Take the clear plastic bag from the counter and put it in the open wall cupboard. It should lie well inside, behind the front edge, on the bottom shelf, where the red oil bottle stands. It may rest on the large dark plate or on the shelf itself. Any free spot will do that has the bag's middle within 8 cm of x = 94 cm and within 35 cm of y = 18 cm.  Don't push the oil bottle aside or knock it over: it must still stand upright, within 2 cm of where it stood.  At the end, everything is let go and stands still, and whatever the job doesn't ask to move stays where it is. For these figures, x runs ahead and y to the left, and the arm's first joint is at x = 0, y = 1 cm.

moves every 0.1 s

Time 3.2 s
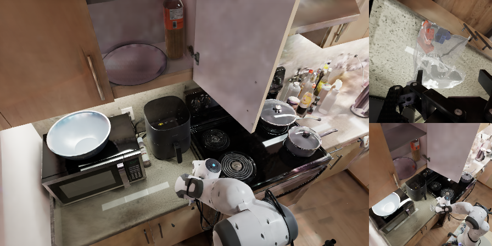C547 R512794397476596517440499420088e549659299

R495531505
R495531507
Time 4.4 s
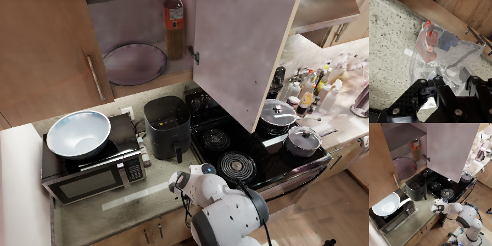C547 R509808399477596517441500419033e535665310

R499501500500500500465
R499501499500500500469
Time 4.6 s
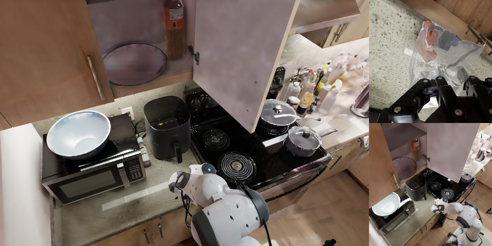C547 R509808399477596517441500419028e535665310

R499502499499500500471
R499494498499500500472
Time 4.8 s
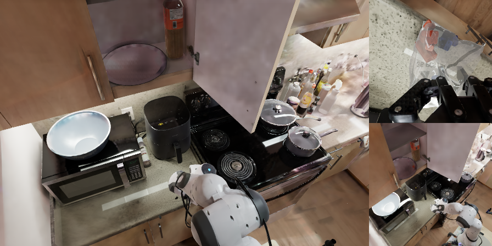C547 R509808399477596517441500419027e535665310

R500487498499500500473
R499474496500500499473
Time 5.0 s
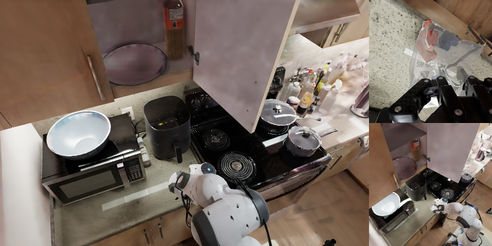C547 R509807400478596517442501418027e536664309

R499462493
R497453487
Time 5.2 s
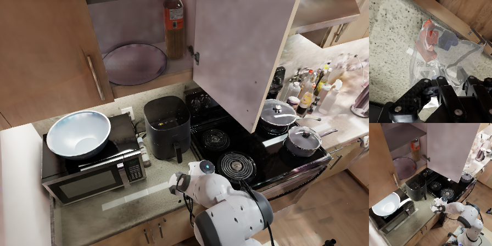C547 R510803402480596518443504418027e538663307

R496450479499501501490
R496455474
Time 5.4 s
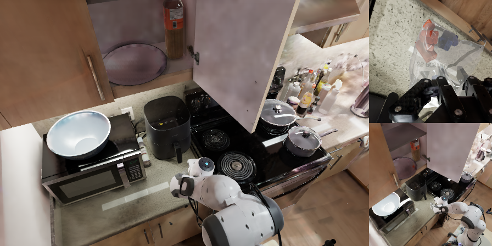C547 R509796402481596519443505418027e544661303

R497462472498501502490
R500476476497502502490
